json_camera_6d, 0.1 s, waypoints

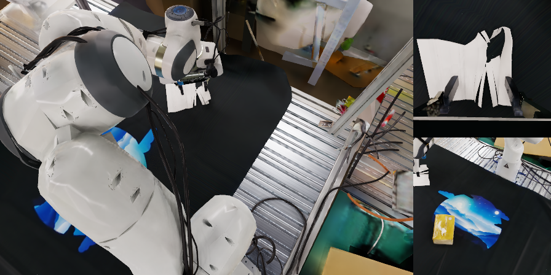R -43 -166 984, 5 42 90, 99 -16 2, 71. Camera 859, -3 -41 -91
{"arm": {"position": [-0.043, -0.166, 0.984], "rotation": [-0.152, -0.892, 0.425, 0.987, -0.159, 0.019], "gripper": 0.071}}

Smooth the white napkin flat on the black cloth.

{"arm": {"position": [-0.043, -0.166, 1.002], "rotation": [-0.140, -0.900, 0.413, 0.990, -0.139, 0.033], "gripper": 0.072}}
